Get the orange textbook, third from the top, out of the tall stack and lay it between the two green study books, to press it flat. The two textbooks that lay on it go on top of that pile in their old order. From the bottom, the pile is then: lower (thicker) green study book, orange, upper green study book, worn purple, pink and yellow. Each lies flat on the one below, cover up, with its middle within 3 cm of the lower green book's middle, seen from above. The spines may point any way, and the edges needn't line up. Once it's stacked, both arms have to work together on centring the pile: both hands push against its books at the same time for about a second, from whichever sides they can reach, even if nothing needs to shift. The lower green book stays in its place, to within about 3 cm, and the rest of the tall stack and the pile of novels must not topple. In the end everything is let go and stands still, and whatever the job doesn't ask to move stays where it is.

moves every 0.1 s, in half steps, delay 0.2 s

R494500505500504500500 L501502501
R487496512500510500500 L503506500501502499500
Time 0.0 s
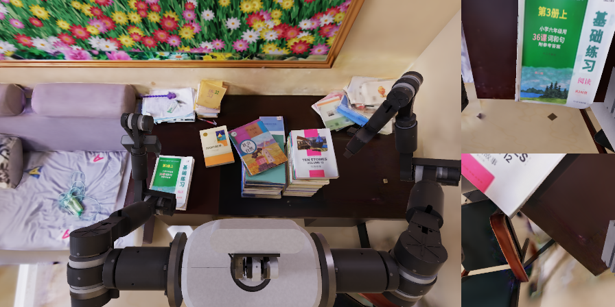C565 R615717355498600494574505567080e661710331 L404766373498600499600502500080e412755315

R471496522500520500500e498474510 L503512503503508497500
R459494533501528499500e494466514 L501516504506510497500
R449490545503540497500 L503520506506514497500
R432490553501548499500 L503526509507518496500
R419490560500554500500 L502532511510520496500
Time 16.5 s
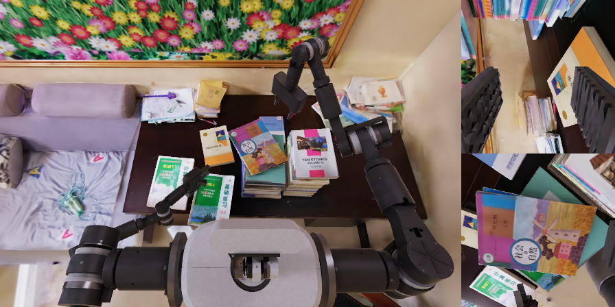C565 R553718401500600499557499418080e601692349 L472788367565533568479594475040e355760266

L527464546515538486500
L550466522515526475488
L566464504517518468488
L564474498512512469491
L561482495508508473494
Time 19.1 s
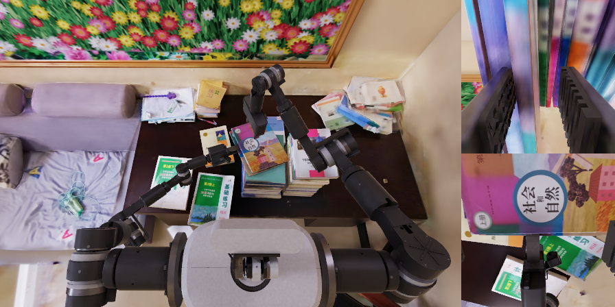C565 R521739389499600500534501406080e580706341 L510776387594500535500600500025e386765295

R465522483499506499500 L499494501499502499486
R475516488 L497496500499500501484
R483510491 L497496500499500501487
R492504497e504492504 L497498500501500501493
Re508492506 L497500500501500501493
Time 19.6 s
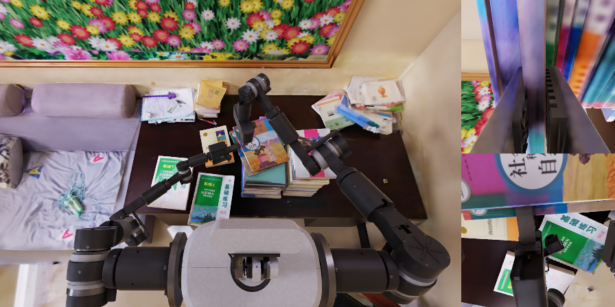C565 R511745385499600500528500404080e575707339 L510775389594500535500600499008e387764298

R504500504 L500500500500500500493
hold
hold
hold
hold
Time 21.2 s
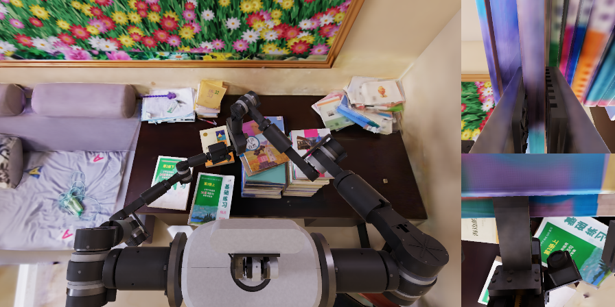C565 R505767383499600500534500406080e574713336 L510774389594499535501600502008e387765297

R515514505 L501496501
R510506505
R504502502e511496506
Re508494506
hold
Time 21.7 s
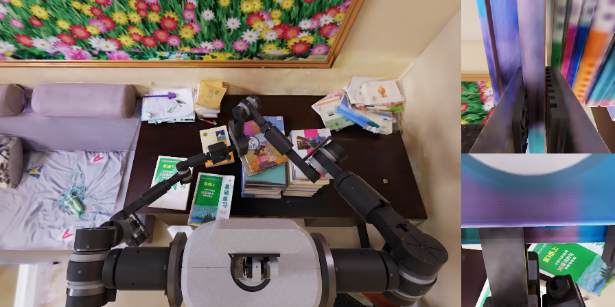C565 R507772383500600499535499406080e576715335 L510774389594498535501600502008e387765297

hold
hold
L490500495
L479500492
L466502488
L455504484
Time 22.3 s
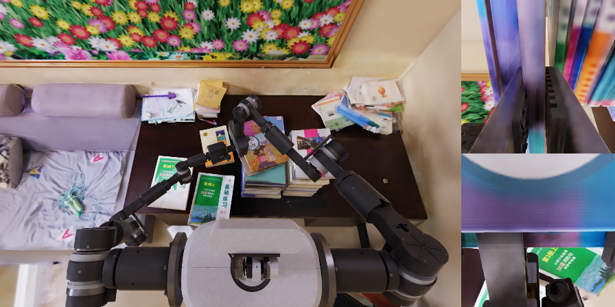C565 R507772383500600499535500406080e577715336 L508773389594498535502600502008e386765296

L441504478
L429504474
L420506470
L418506470
L416506469
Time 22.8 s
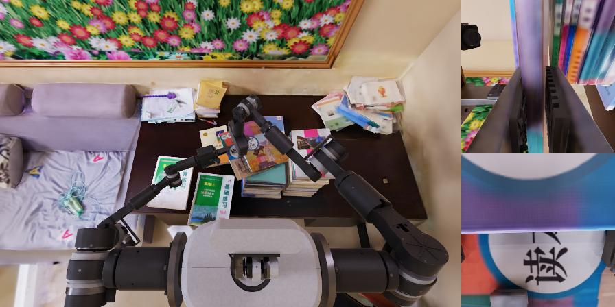C565 R507772383499600499535500406080e577715336 L495773383594497535503600501009e375764289

L416506469
L416508469
L416510469
L423510471
L427510472
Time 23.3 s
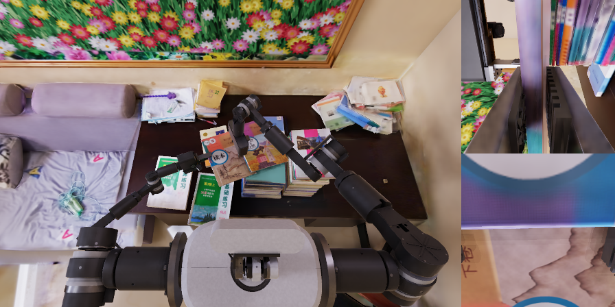C565 R506772383499600500535500406080e577715336 L476772376594497535503600501010e361761279

L445506480
L464506487500498503493
L483504494500500503493
L494504497499500501493
hold
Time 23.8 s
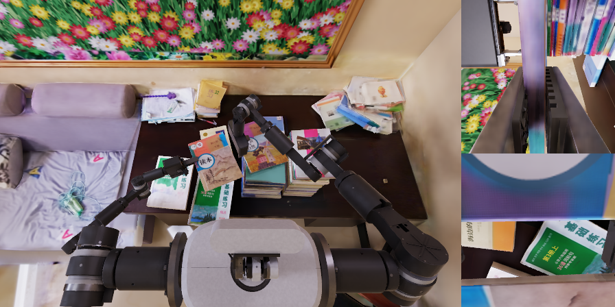C565 R507772384499600500535500406080e577715336 L460773371594497535502600502008e351757271

hold
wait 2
R499490499 L490504501501502501493
R496480498 L480508499
R493458498 L458516501498504507493
R490436495501498501500 L438522501498508510493
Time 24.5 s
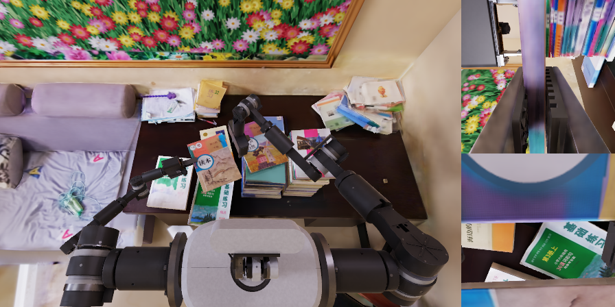C565 R507771383500600499535499406080e576714336 L458773370594498534502600501008e349755271

R489436491509486497500 L412532503498510513493
R489442485514476495500 L395540505497510514493
R489448477520462492500e514478512 L388548506497512517493
R492450471526452490500e521480513 L388552506497514517493
R494450470530448488500 L391560509497514520493
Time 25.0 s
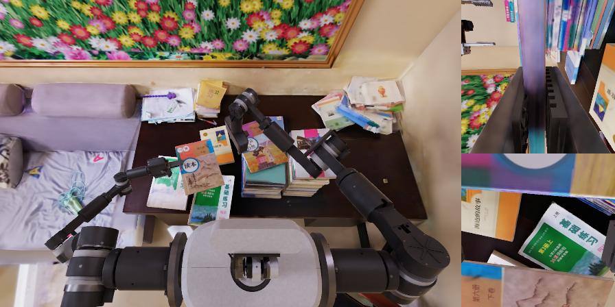C565 R505756380502600506547505412080e576709338 L438781369596507525493600499008e341746275

R493450469529446490500 L394566509498514521493
R491450467527446488500 L399564509498516518493
R493450469529446487500 L405564510498516518493
R491448467530446488500 L420554511498510515493
R493446466530446488500 L439540511500510511493
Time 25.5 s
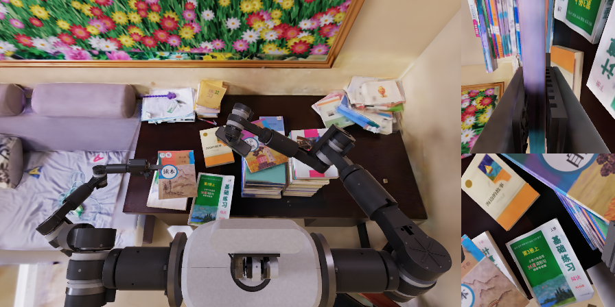C565 R502743372502594533584516448080e581704341 L410797369597524510476597499008e337737287

R493448469527448488500 L460528507500506508493
R491448467529446490500 L476518509
R491448467529448490500e526448516 L490508504
R494452470527452488500e525444515
R497458476523460489500
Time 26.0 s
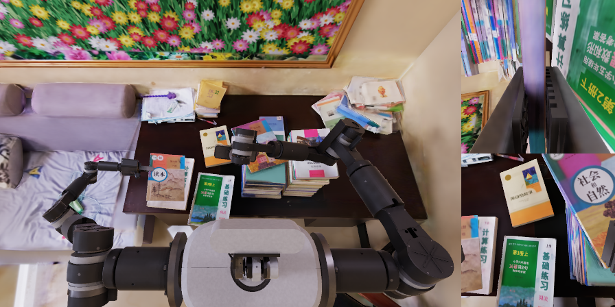C565 R500730362489583555599514500080e586695345 L397806371595531504469595500008e341735297

R498466480517468492500
R498478489513478496500
R500486494509488497500
R500494497503494497500
Re501486501
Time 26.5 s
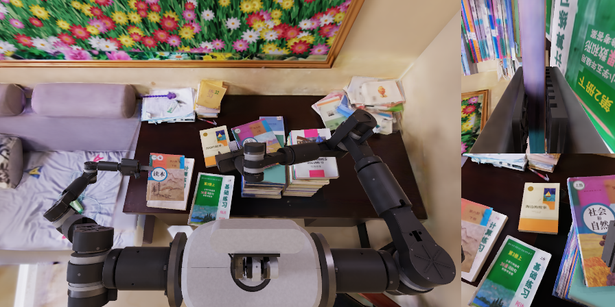C565 R498721357476574562595504531080e591686347 L397806371595531504468595500008e341735298

Re501490501
hold
hold
hold
L501508499500502500493
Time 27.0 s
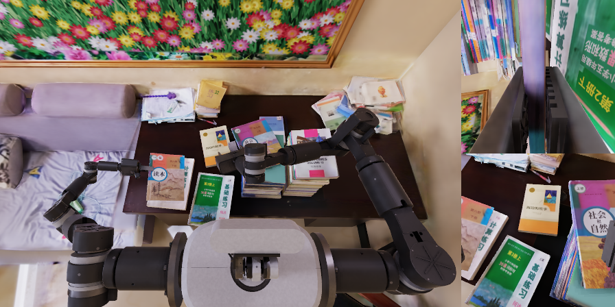C565 R498721356475574563594503534080e592684348 L397806371595531504469595500008e341735298

L504518499
L511532500
L513540499
L511530500499500501505
L507516502
L504514502500500503514
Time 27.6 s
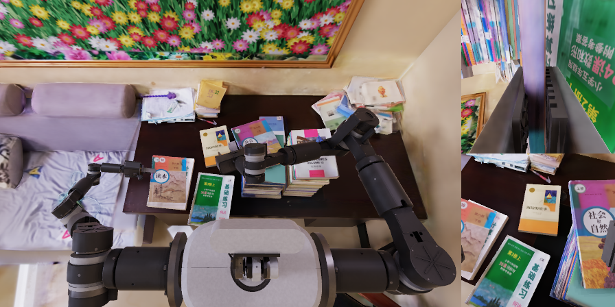C565 R498721356475574563594503534080e592684348 L399812370595532503468595501008e346738301

L504518502500500506500
L503520500498500507500
L503520500500500508494
L503520500501502507504
L503520497500502506505
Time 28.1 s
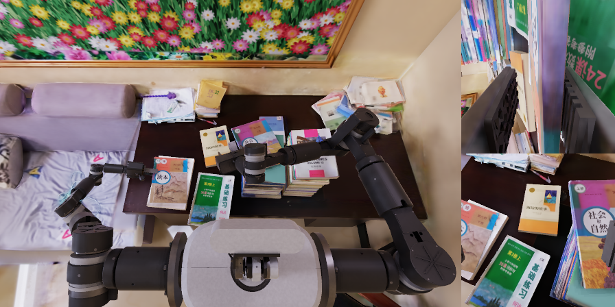C565 R498721356475574563594503534080e592684348 L400817371593536503464593499021e348739302

L503520500498500507506
L503516500
L501508499
hold
hold
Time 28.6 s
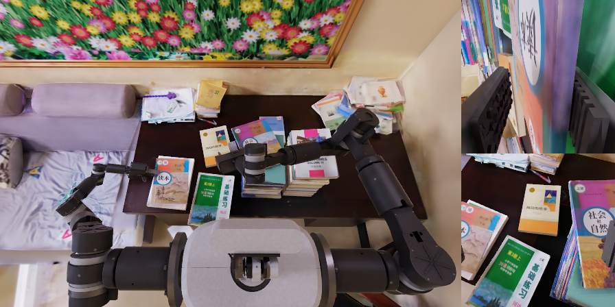C565 R498721356475574563594503534080e592684348 L401822371591541502459591499029e348739303

hold
L490498501
L479496501
L465494500
L456494500
L460478501
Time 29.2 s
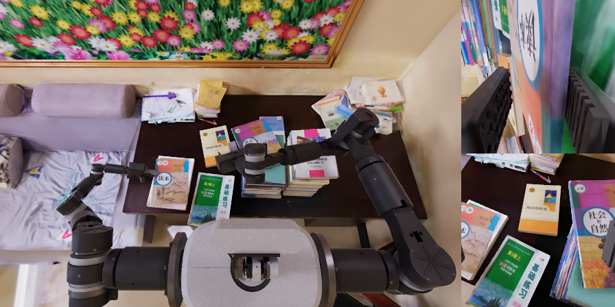C565 R498721356475574563594503534080e592684348 L398822370591541502459591499029e348738304

L467464503e464478482
L475454499500498503500
L480448499
L500458494503496503500
L520472498501492504500
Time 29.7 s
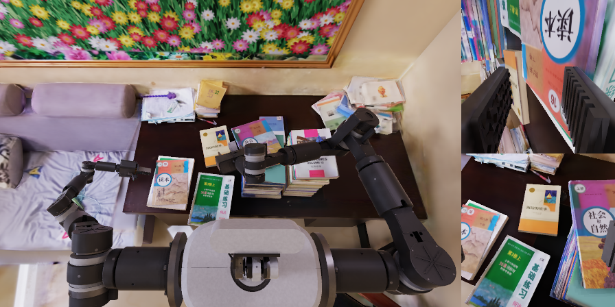C565 R498721356475574563594503534080e592684348 L390813371591541502459591499029e342734301

L550486495498488504500
L571492497497484506500
L592494496498482507500
L608496495500480508500
L616494493498478507500
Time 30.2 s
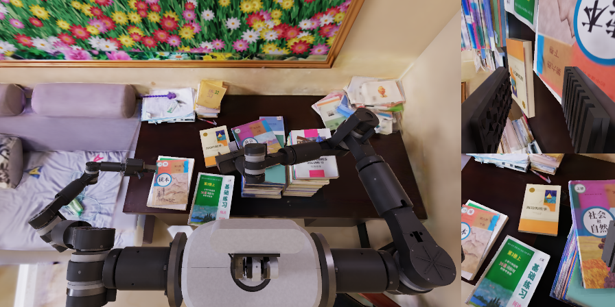C565 R498721356475574563594503534080e592684348 L400808372589545512456589494029e333730290

L616492493498478507500
L615492491497476506500
L611492490498472504500
L588496478500462503500
L570498467500454500500
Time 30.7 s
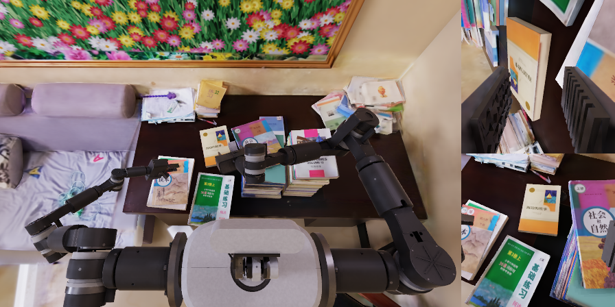C565 R498721356475574563594503534080e592684348 L431806374578552534452585480029e331732283

L555504454500448497500
L548504449502444496500
L549510435502448493500
L551512425502454493500
L546516405503464492500e594606343
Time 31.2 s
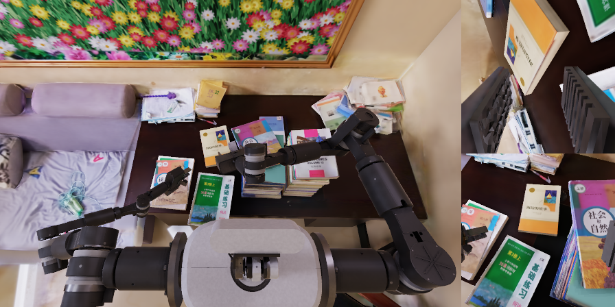C565 R498721356475574563594503534080e592684348 L445806367552551568465586463029e337742274

L543518388506474492500e597584316
L530528379506476492508
L530528376507482493508
L527528376507484496506
L525526381507484496500
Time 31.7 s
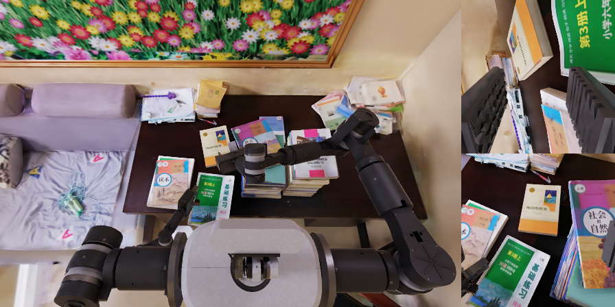C565 R498721356475574563594503534080e592684348 L456809342534541584481591463036e358762239

L527526382507484496505e559494399
L530526379507484496500e561492407
L528526383507484496505
L526524388509486497500
L523518407506490497500
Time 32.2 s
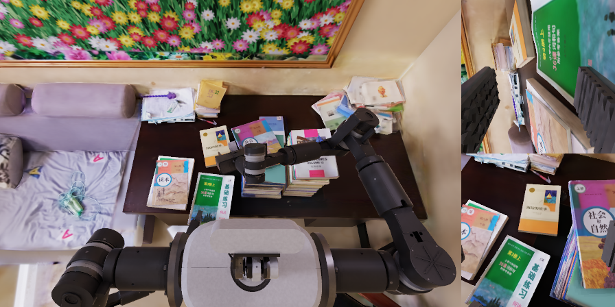C565 R498721356475574563594503534080e592684348 L462815312522532592490595470045e372762213

L521516423506492497500e550488445
L513510449503494497500e543486452
L505510468500494500500
L502504487
hold
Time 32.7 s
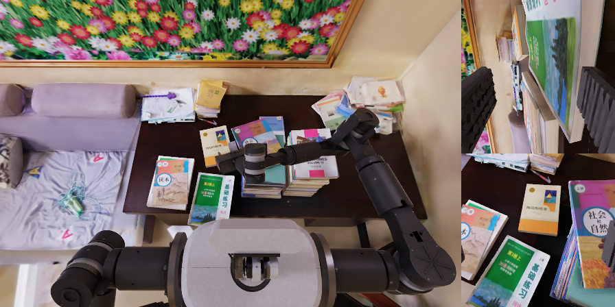C565 R498721356475574563594503534080e592684348 L467818292515526595495597475047e383760201

hold
hold
L500506503504500499500
L501514504507500499500
L501530510517500498500
L501544516523500495500
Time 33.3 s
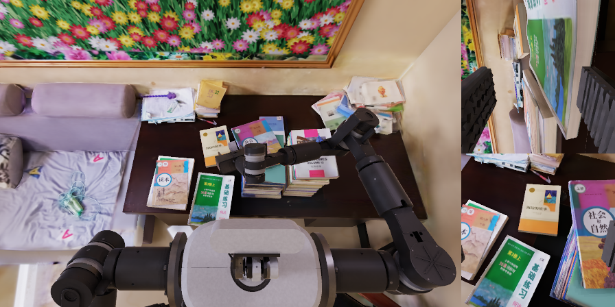C565 R498721356475574563594503534080e592684348 L467819291514524596495597477047e386761202

L505548526524502497500e548538554
L505546528526502498500e556538557
L504534543517500498500
L511520558510500499500
L511508564
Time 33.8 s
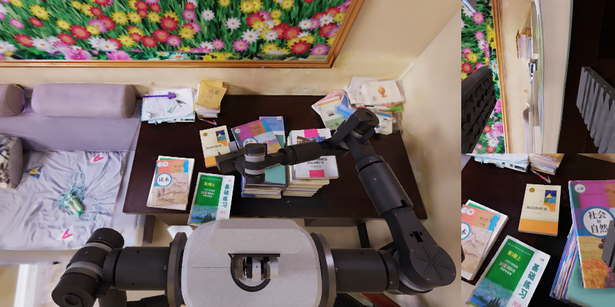C565 R498721356475574563594503534080e592684348 L467830296515503599499600497047e394769213

L509504565
L508500553
L507498540
L504500521500500500490
L500502508500500500490
